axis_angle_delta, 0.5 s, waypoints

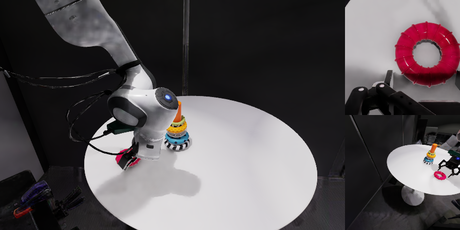R 479 43 15, -8 50 -86, 99 14 -1, 88. Camera 175 -494 537, 60 64 -48, 72 -69 -2

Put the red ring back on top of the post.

position: 0.5 0.1 -0.8; rotation: 0.06 -0.71 0.70 0.7
